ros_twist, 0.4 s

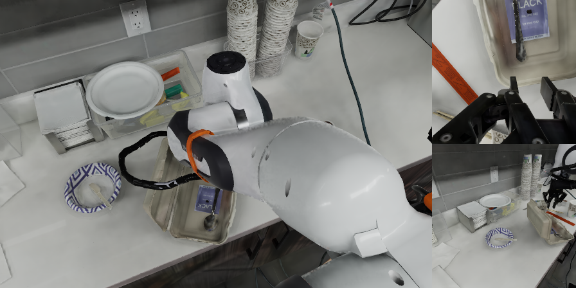R 440 -139 132, 0 -1 -100, 84 55 0, 32. Camera 99 131 907, 42 -31 -85, -58 -81 0

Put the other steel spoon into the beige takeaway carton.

twist: {linear: {x: 0.216, y: -0.148, z: -0.001}, angular: {x: 0.13, y: 0.04, z: -1.02}}
gripper: {position: 0.032}
